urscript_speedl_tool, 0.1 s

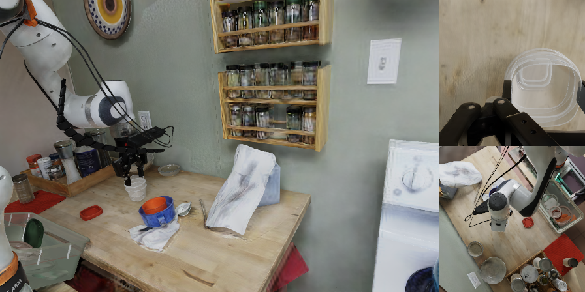R -338 416 891, 0 100 0, -45 0 -89, 62. Camera 496, -3 33 94, 100 9 0

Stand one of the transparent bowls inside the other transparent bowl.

speedl(in_tool([0.000, 0.000, 0.000, 0.00, 0.00, 0.00]), a=5)
rq_move(170)
